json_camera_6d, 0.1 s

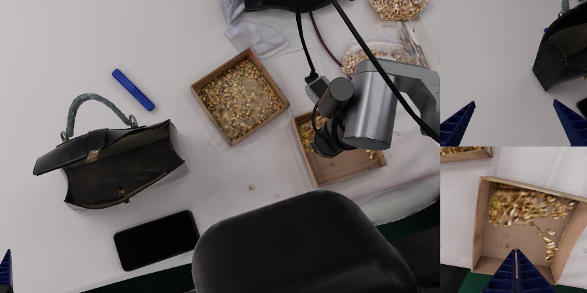R 226 -8 1043, -2 14 99, 84 -53 9, 5. L -401 173 882, 8 -70 71, 100 8 -3, 103. Camera 1096, 0 -16 -99
{"right": {"position": [0.226, -0.008, 1.043], "rotation": [-0.535, -0.838, 0.110, 0.845, -0.527, 0.094], "gripper": 0.005}, "left": {"position": [-0.401, 0.173, 0.882], "rotation": [0.038, -0.708, -0.705, 0.996, 0.083, -0.029], "gripper": 0.103}}

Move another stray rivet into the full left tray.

{"right": {"position": [0.147, -0.049, 1.055], "rotation": [-0.491, -0.868, -0.068, 0.849, -0.495, 0.187], "gripper": 0.000}, "left": {"position": [-0.401, 0.173, 0.882], "rotation": [0.038, -0.708, -0.705, 0.996, 0.083, -0.029], "gripper": 0.103}}
